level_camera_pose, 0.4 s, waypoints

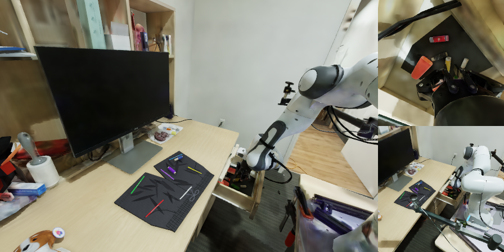R 357 708 693, -17 98 8, 20 12 -97, 28. Camera 526, 3 45 89, 100 -6 0
R589677423483598508520512403028

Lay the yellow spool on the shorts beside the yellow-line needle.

R590681425484598509521512403000
